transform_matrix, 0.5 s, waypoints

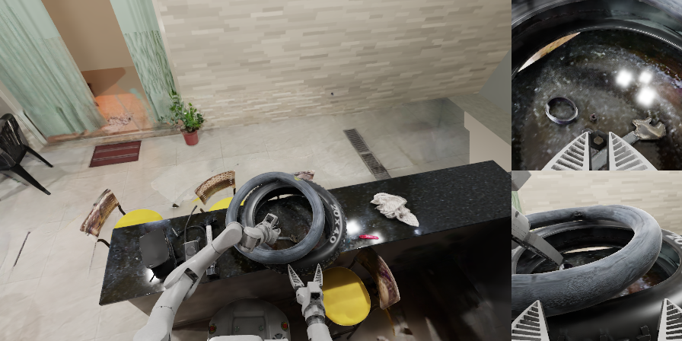R 359 -264 156, 94 -1 -35, -1 -100 0, 119. L 571 -160 111, 52 -39 -76, -60 -80 0, 16. Camera -57 -53 1269, 67 -1 -75, -2 -100 -1
right matrix: 0.354 -0.012 0.935 0.359 -0.008 -1.000 -0.009 -0.264 0.935 -0.004 -0.354 0.156; gripper: 0.119
left matrix: 0.609 -0.595 0.524 0.571 -0.449 -0.803 -0.391 -0.160 0.654 0.003 -0.757 0.111; gripper: 0.016

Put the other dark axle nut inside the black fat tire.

left matrix: 0.668 -0.560 0.491 0.589 -0.457 -0.828 -0.324 -0.211 0.588 -0.008 -0.809 0.063; gripper: 0.000
